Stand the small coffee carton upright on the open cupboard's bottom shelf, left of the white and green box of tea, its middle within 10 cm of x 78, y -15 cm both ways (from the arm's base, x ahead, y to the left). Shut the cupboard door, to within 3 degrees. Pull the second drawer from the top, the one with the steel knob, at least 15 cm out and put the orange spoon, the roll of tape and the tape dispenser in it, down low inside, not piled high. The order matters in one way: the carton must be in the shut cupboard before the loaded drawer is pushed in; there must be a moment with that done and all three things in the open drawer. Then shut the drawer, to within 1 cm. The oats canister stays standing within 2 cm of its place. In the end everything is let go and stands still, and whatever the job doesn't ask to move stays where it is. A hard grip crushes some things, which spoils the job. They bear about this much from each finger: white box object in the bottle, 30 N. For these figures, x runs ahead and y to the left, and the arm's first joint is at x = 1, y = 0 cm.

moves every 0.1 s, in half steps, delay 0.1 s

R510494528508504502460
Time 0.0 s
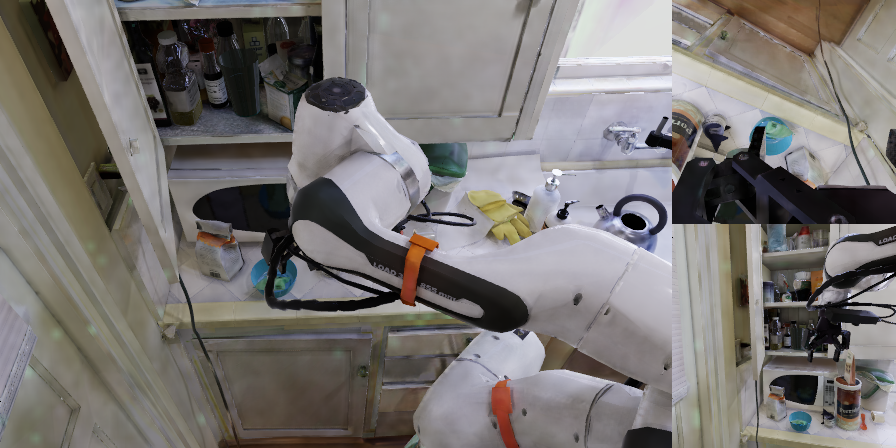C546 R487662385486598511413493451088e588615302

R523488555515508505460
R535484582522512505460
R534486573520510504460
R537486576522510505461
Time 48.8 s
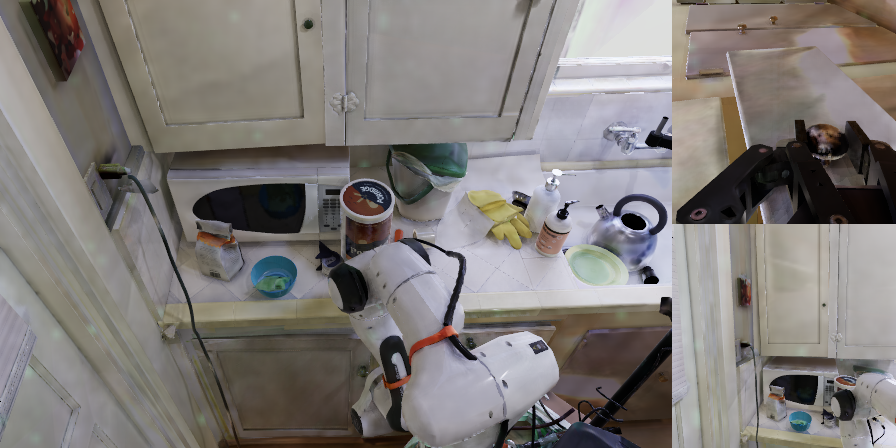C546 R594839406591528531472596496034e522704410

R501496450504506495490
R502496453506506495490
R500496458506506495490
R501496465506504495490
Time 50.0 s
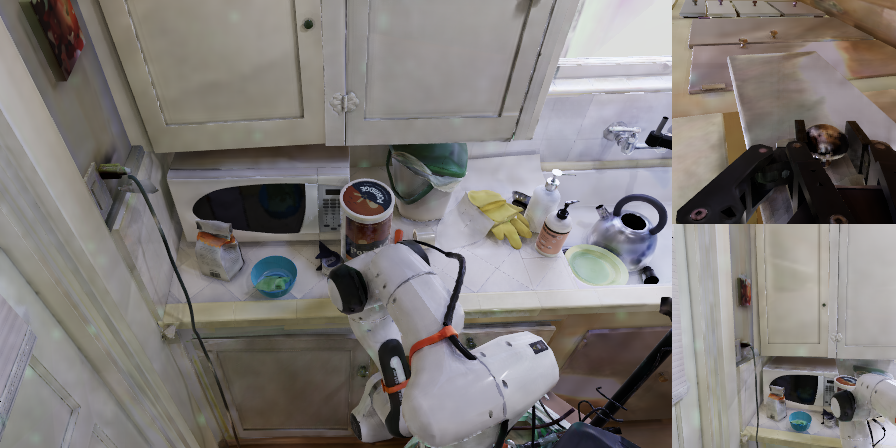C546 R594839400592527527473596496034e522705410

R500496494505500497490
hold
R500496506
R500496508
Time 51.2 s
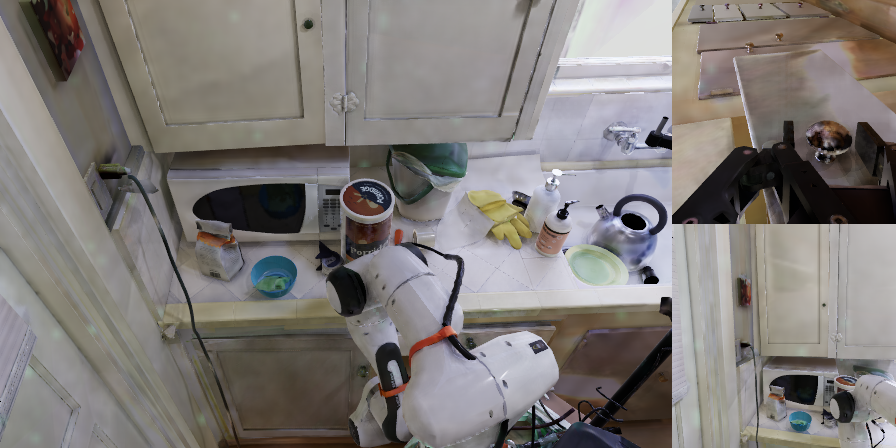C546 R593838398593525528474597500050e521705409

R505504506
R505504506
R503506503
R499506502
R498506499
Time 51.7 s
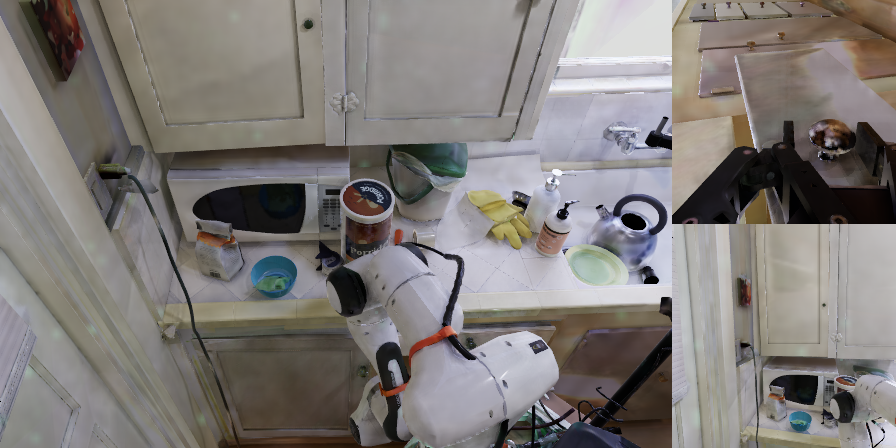C546 R594838399593525528475597499050e521705409

R471498493498500506500
R444490485500500508500
R418480481500500508500
R426476481500500506500
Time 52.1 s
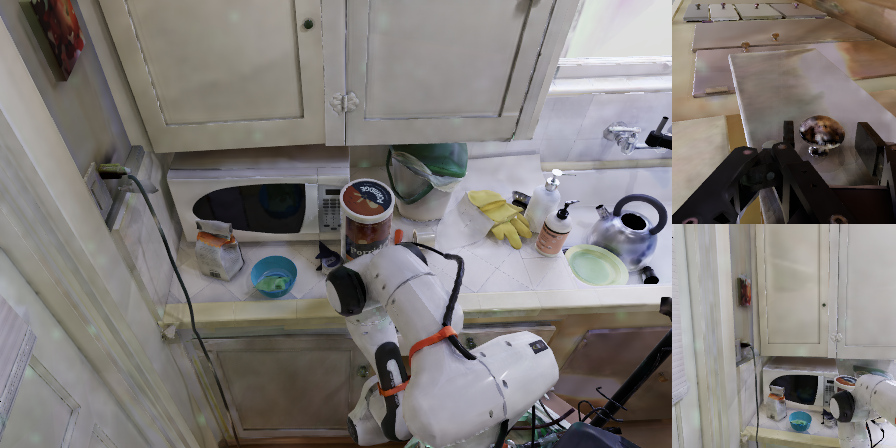C546 R589839398592528527471596498050e520704409

R425468472499506502500
R426462462499510497500
R420462454495514494500
R436464463498510493500
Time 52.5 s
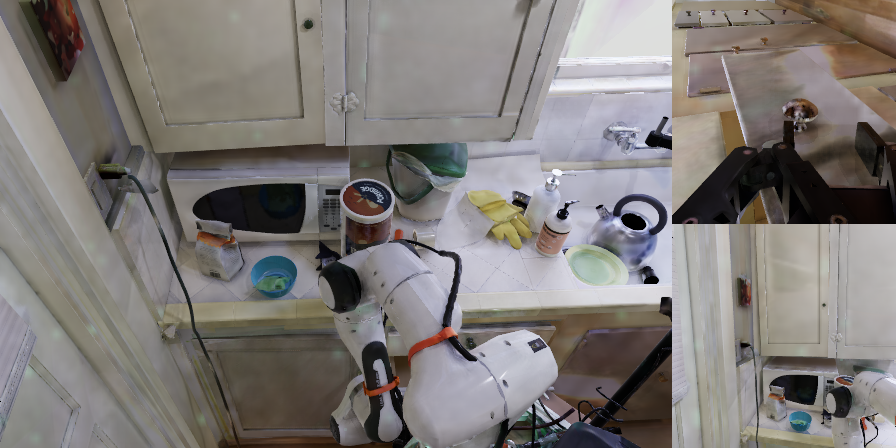C546 R578838393592531523469595498050e517701408

R434460469497510495500
R431454472497512497500
R423448470496514499500e472450496
R426424494497508516500e486394510
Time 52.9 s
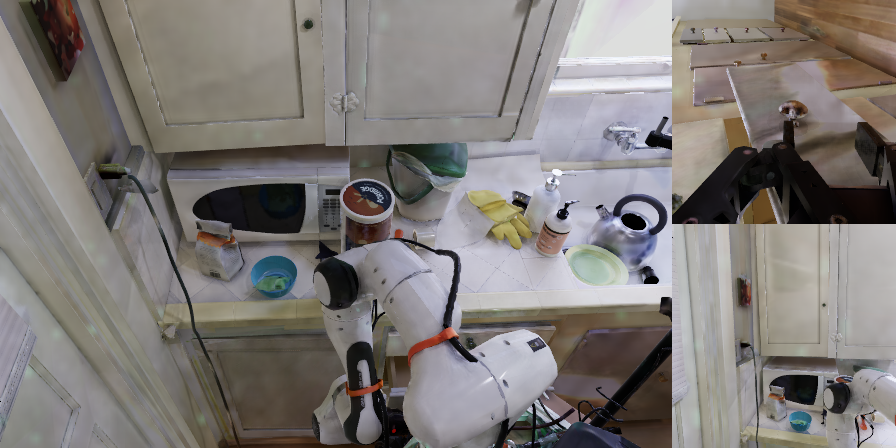C546 R567835388593532516468595498050e514696408

R433402519499502529500
R445382535500496542500
R457368545499494550500
R467370553502494555500
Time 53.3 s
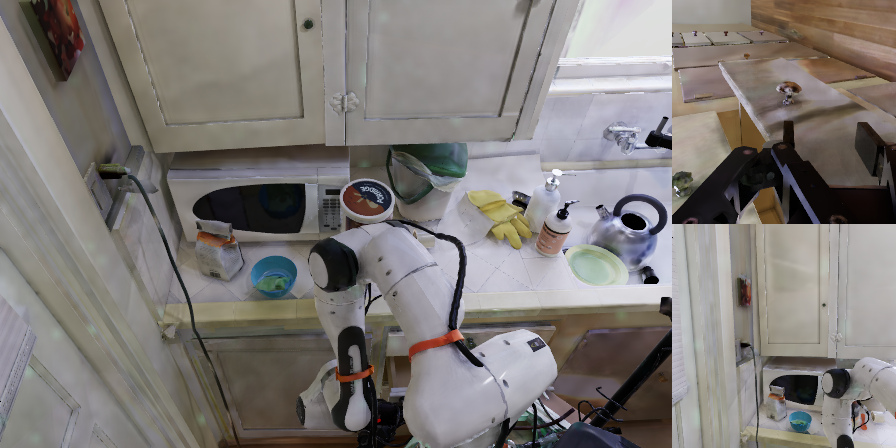C546 R556826393587547517453588495050e515679409

R476374556504494556500
R494408565510494547500
R507440573515492540500
R516470578519490533500
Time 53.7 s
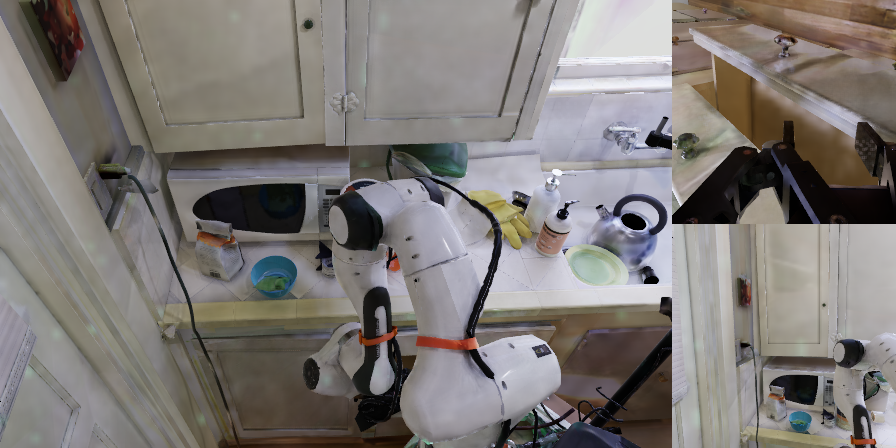C546 R552813405572566522433574493050e524657411

R520514565517492526500e524484503
R518546550516494522500e510526514
R516570522512498514500
R510590503510500509500
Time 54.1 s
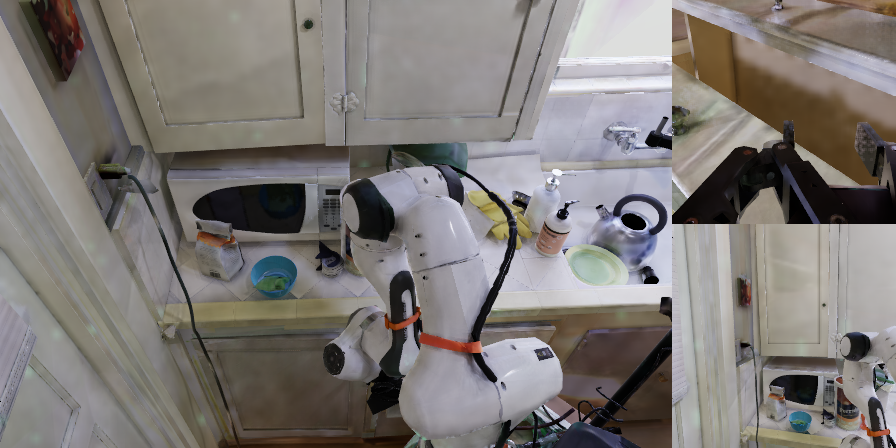C546 R555815415562572530426567494050e529653411

R504578493507502504500
R500560492505502504500
R499536468495512503500
R500518446485520502500
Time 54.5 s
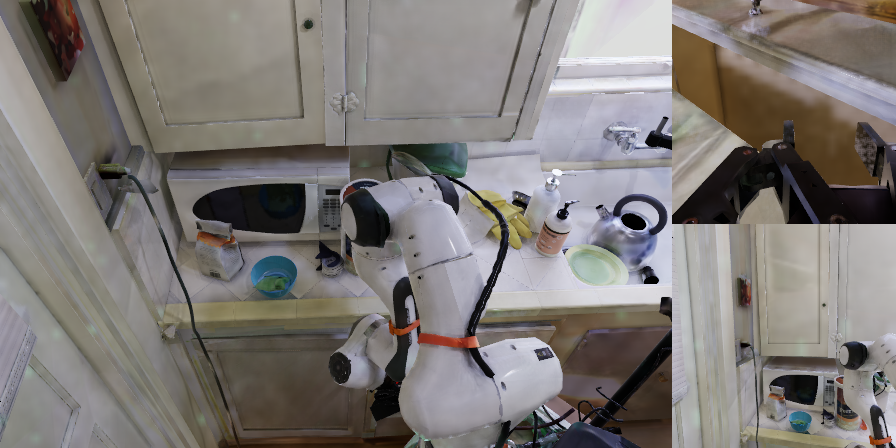C546 R556824413562573529425566494050e529660414

R500508420475530501500
R502504404469534499500
R500504412473528500500
R499502410472526502500
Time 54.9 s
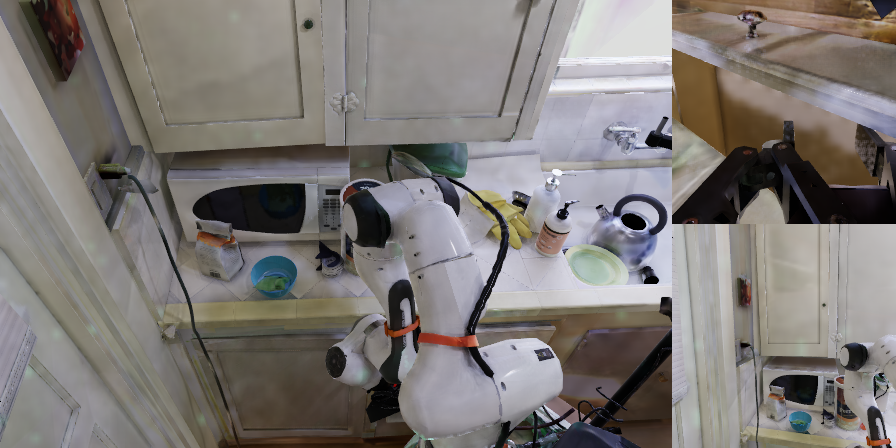C546 R557825405565574514425566497050e530661415

R499502414472524502500
R499500414473522500500
R500500420477520501500
R500500425481518500500
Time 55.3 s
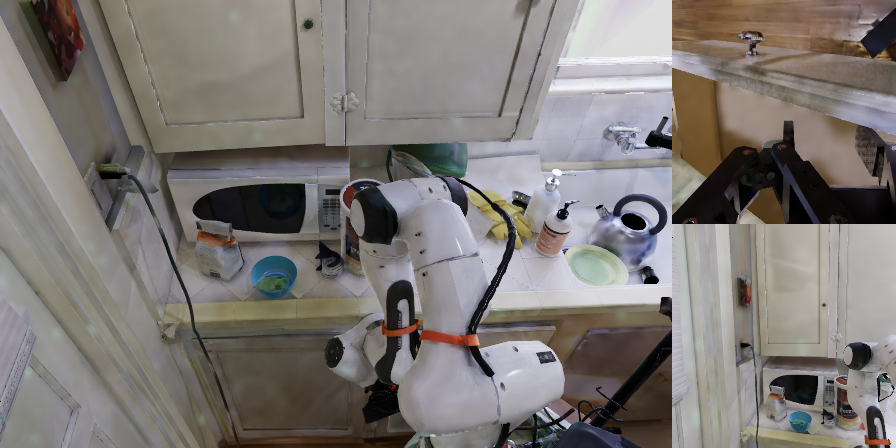C546 R557825399566575501425566496050e533661416

R500500431483514501500
R499500435485512500500
R498500439487512500500
R498500445489510501500
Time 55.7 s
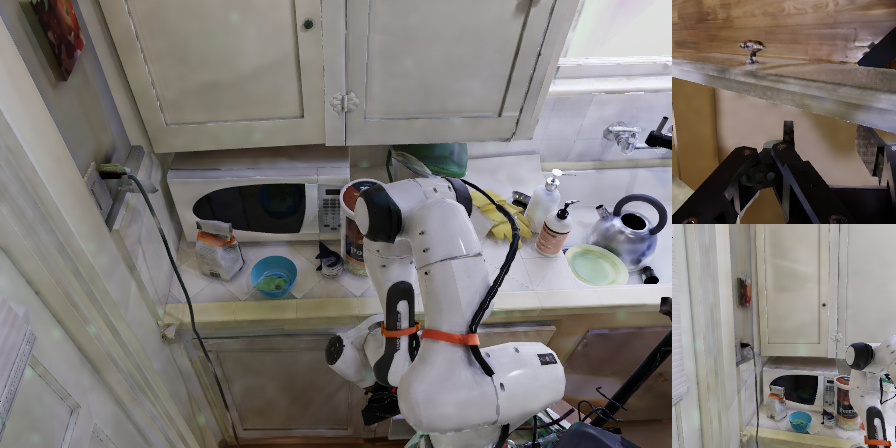C546 R557825394566575495425566496050e535662416

R498500445489510501500
R498500445489510501500
R498498447491510501500
R498498451491508501500
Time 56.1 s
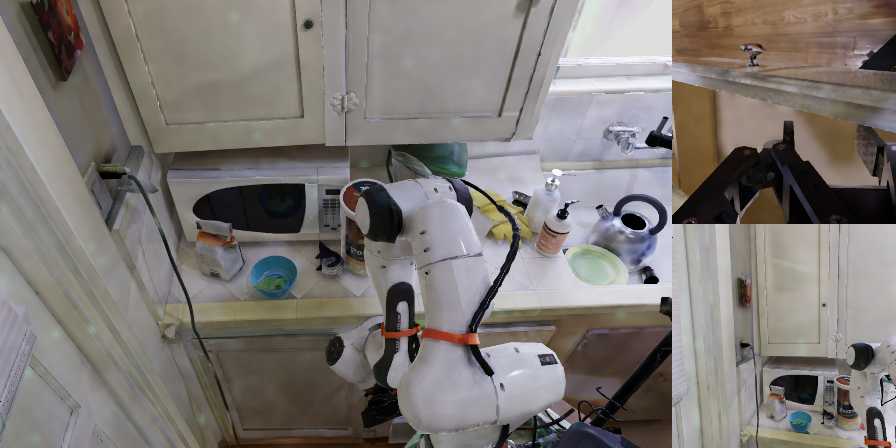C546 R557825392566575493425566496050e536662416

R497498455494508500500
R498498460494506500500
R497498463494506500500
R499498464494506500500
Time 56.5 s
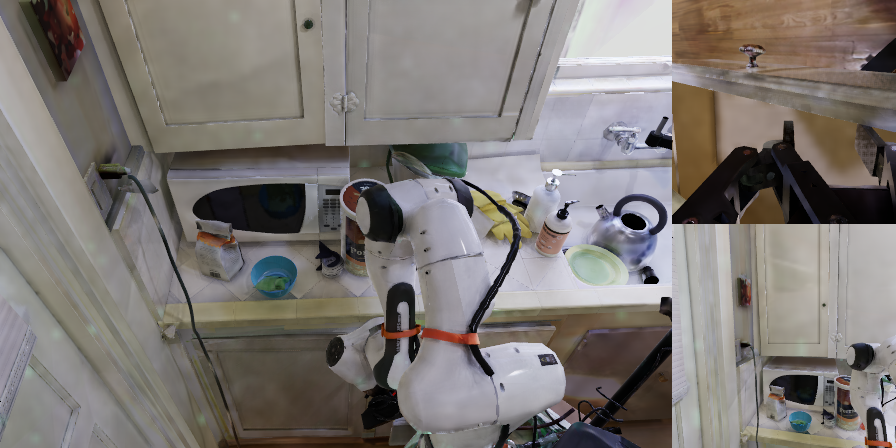C546 R557825391566575493425566496050e536662416

R499498464494506500500
R498498466494506500500
R500500473496506501500
R501500484
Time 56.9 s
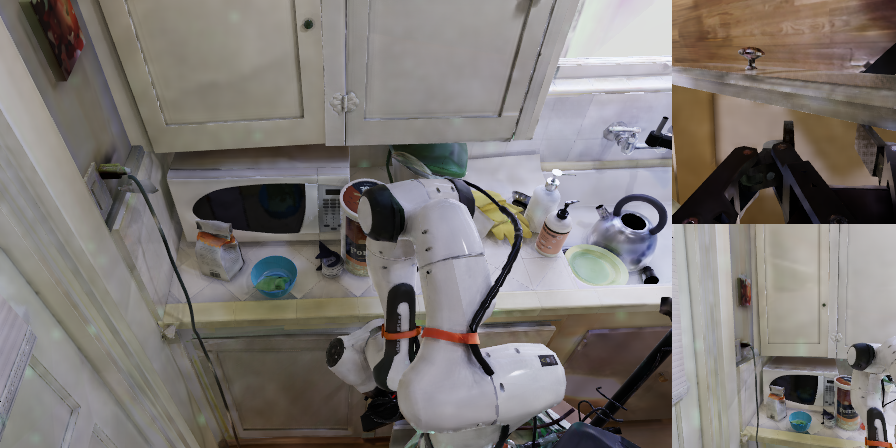C546 R557825388565575490424565497050e537662417

R502500488
R502500488
R502500488
R502500488
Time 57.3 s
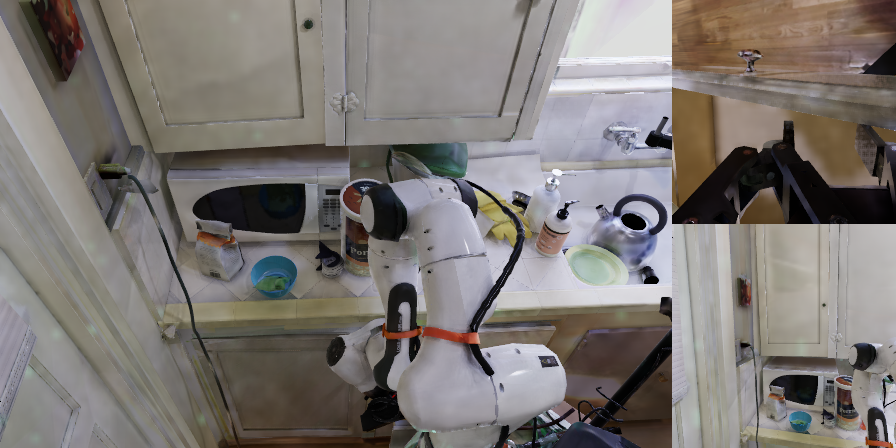C546 R557825388565575489424565497050e538662417

R495456509501496503521
R489412530506492506521
R477370547507492511519
R471338566510490516510
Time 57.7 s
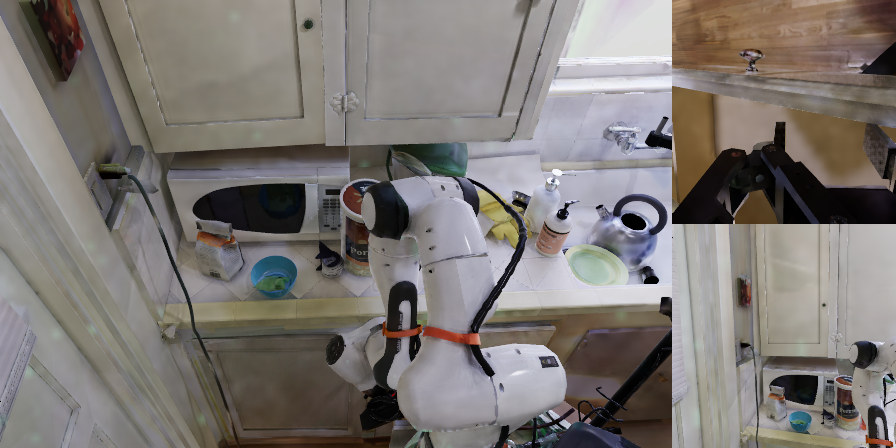C546 R555820388563577490423563496070e539656415

R482364566511492512500
R480356571510492514500
R471352566508494515500
R460342567507494519500
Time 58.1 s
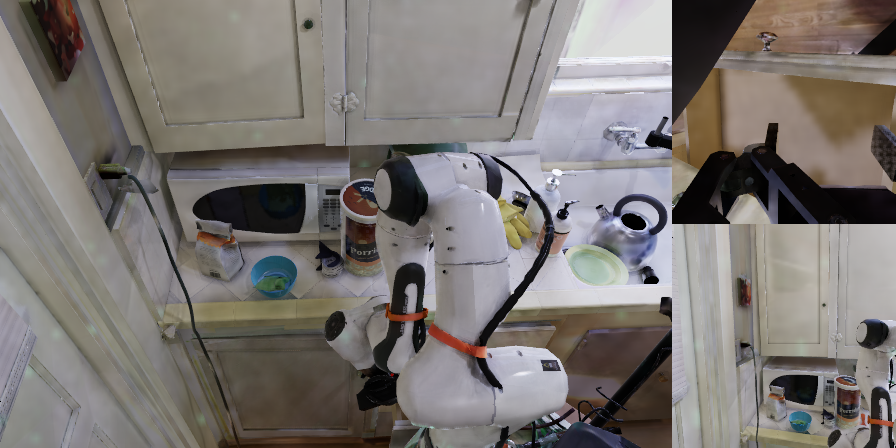C546 R550803394557582491418557495071e543636406

R471372560508494515500
R472364563510494516500
R472360564509494518500
R462346574508494521500
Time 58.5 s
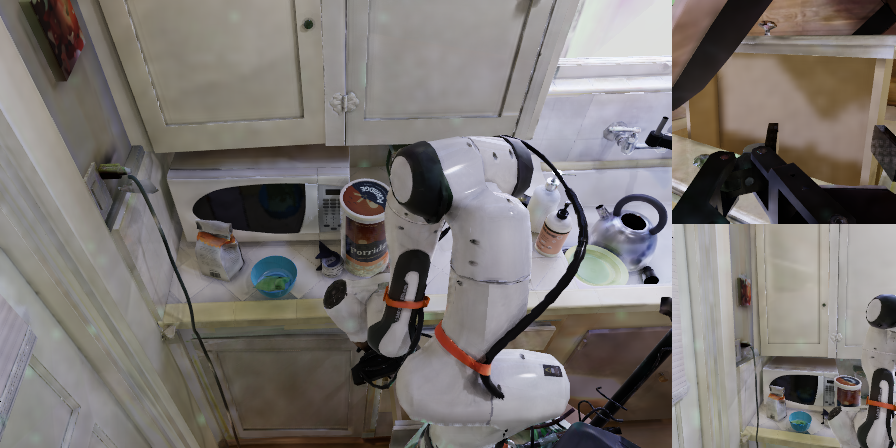C546 R543786400549587490413549495071e547619392

R477376566512494516500
R481370576516494517500
R480366578514496521500
R481358595514496529500
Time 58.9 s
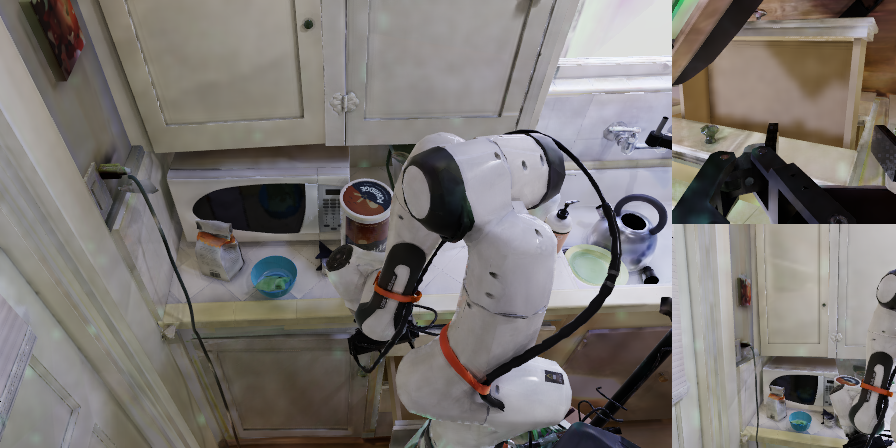C546 R537770407539592490408539496071e547607373

R492384586516494522500
R501380592519494525500
R520402584519494525500
R534414586518496529500
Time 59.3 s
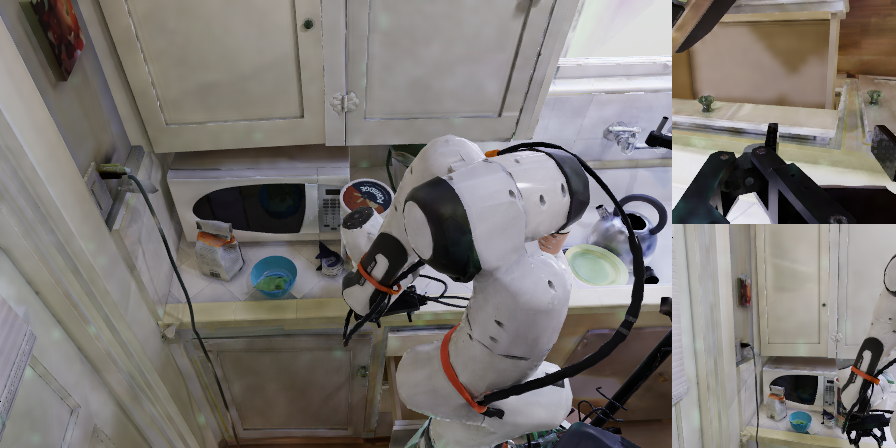C546 R536755418525597493403525498071e546601355

R550422589518496529500
R539440569516496524500
R542452566514494521500
R545462564514494521500
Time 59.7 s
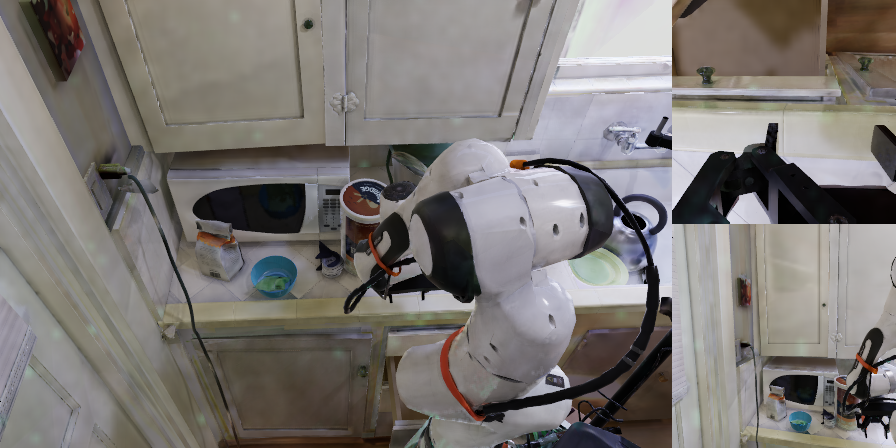C546 R544748428512599498401512500071e548600348

R554464569516494524500
R546468562515494519500
R542472574516494517500
R536474587516492517500
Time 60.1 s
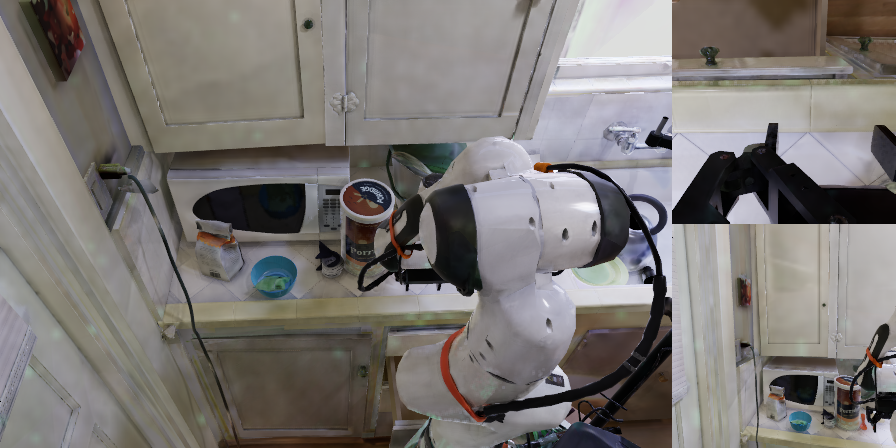C546 R554746433502600503400502500071e551599349

R536478601517492520500
R528482592514494515500
R522490603513494512500
R513496613514494510500
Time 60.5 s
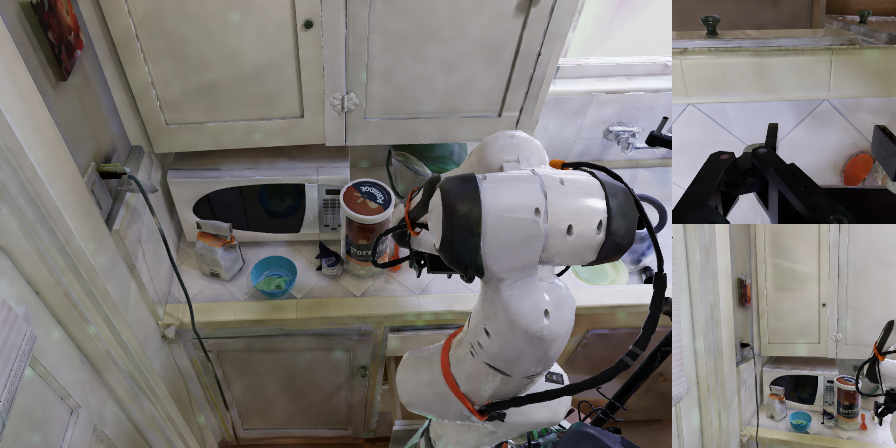C546 R560744442493599509400493499071e553600353

R509496626515492511500
R507498613512494508500
R506500617513494506500
R504500623513494504500
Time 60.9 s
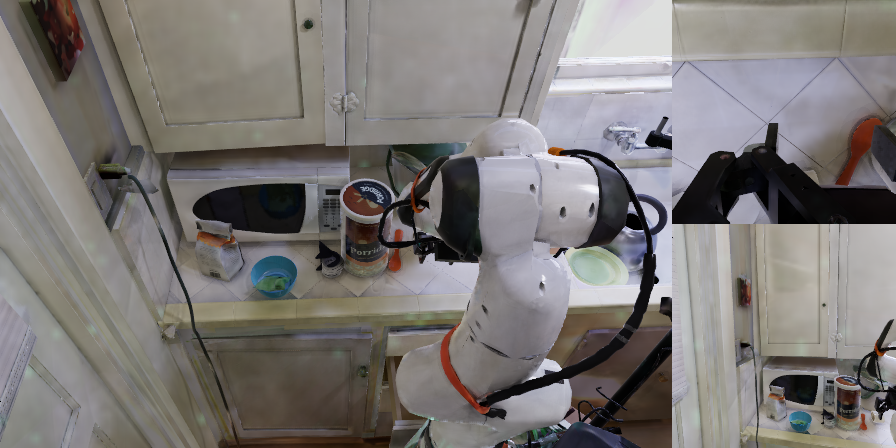C546 R562744453487598513401488497071e555602362

R502498628515494505500
R502498616513494504500
R502498607513494504500
R503496599514494502500
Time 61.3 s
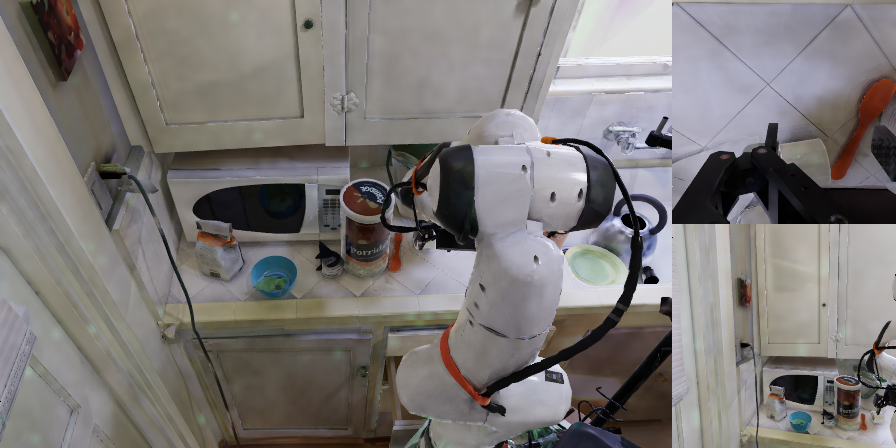C546 R562746465484597518401484495071e556605370

R504494594512494502500
R503490585512496502500
R502488576510496501500
R500488569510496501500
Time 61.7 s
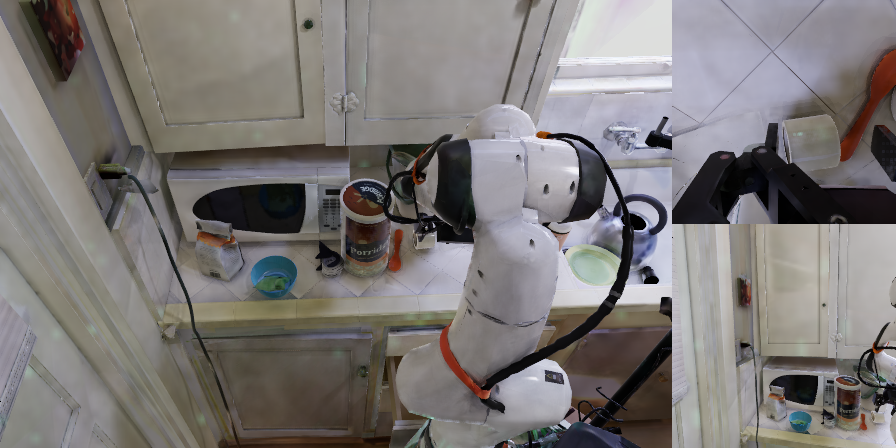C546 R563747473482596520402483494071e557607376

R499486563508496500500
R498486560508496500500
R499484558508496500500
R497484556508496500500
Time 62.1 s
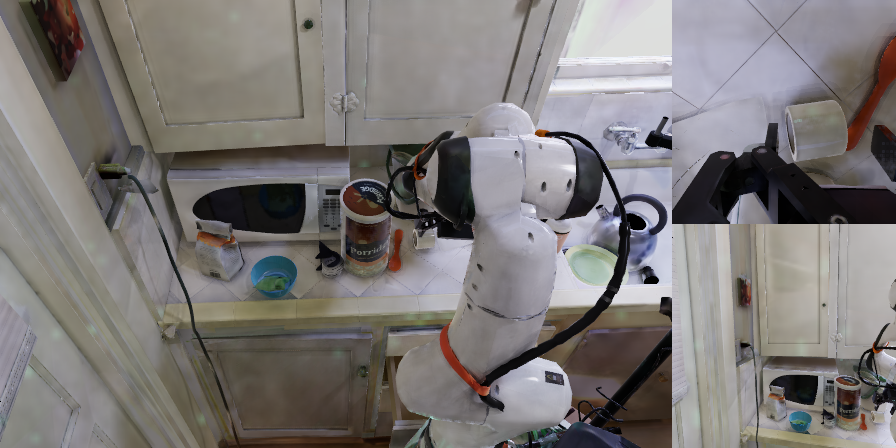C546 R564747477481596522402482494071e557609378

R497484551508496500500
R497484545508496500500
R496484539506496500500
R495482536506496500500
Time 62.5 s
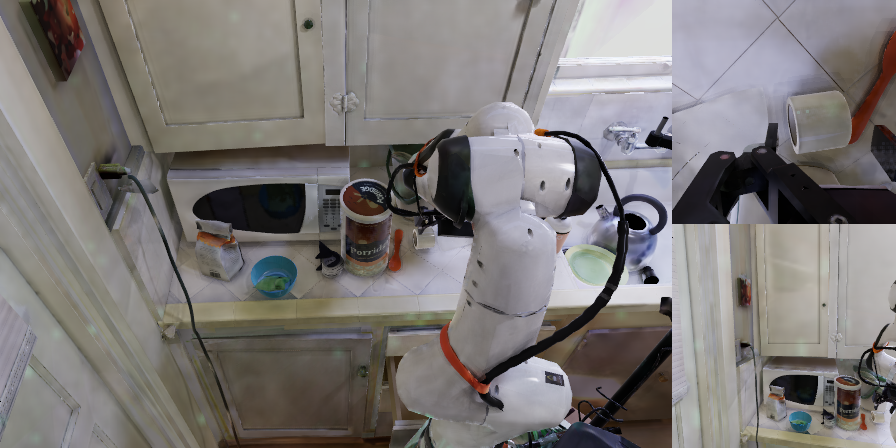C546 R564748479481595523402482493071e558610380

R496480534507496498500
R496480534507496498500
R495484530504498499500
R498490520
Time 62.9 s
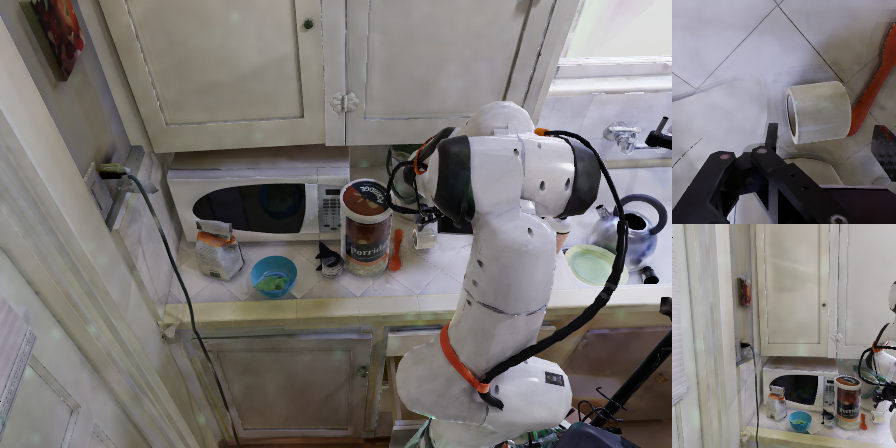C546 R564746482481595525402482492071e558610380

R499498510
hold
R499502497
R497502495
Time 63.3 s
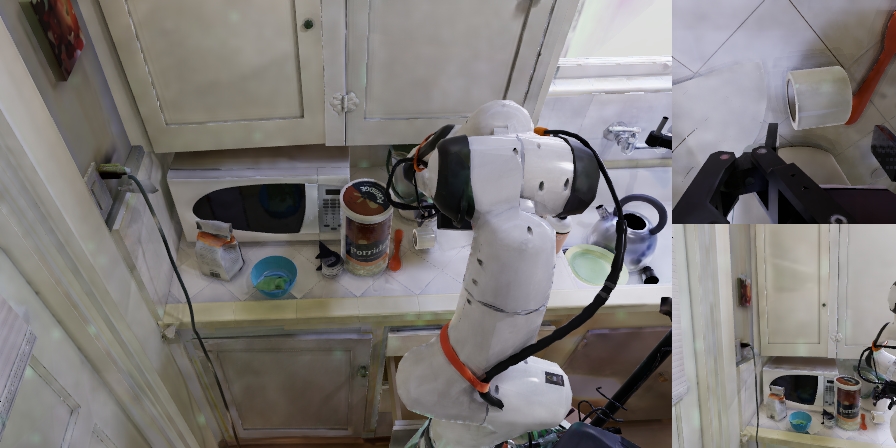C546 R564746484481595525402482492071e558610381

R497500495
R499498496
R499498496
R501498496
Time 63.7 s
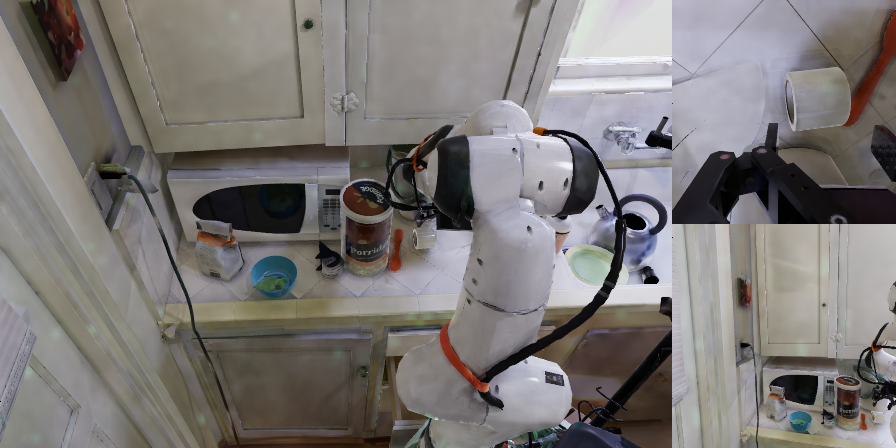C546 R563746484481595525402482491071e558610381

R503498497
R503498497
R501498496
R499498496
R499498497
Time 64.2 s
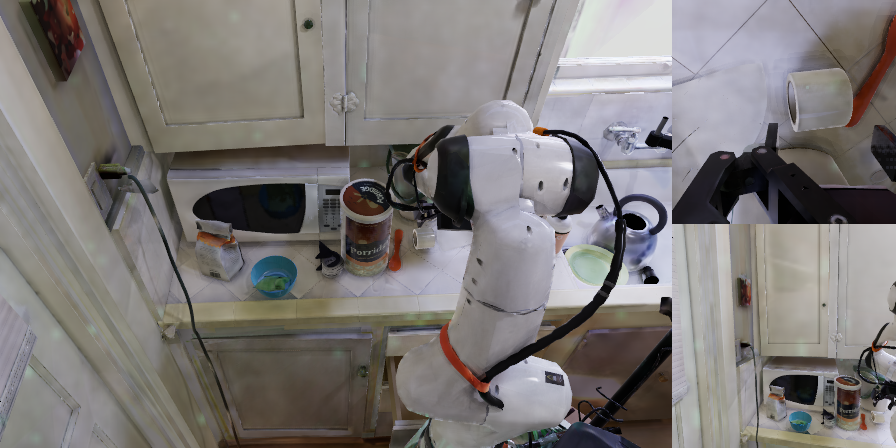C546 R564746483481595525402482491071e558610381

R499498497
hold
hold
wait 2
R493524502502498501500
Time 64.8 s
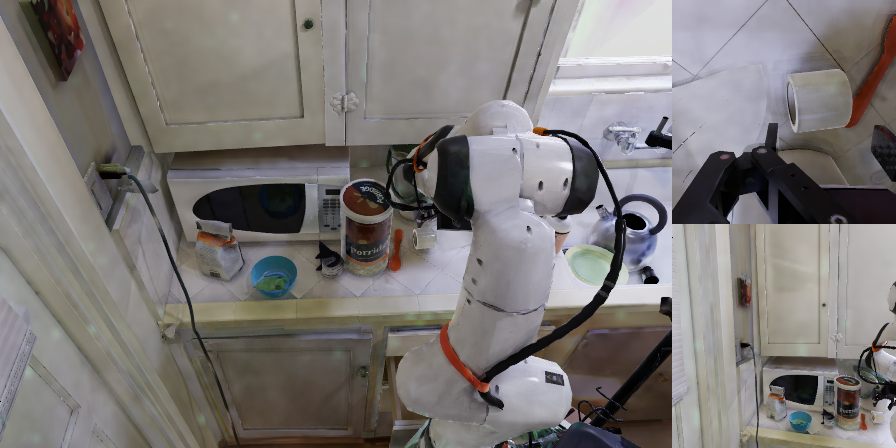C546 R564746483481595524402482492071e558611382

R490544505
R487560508
R491556510
R493556515506496500500
R498550520506496500500
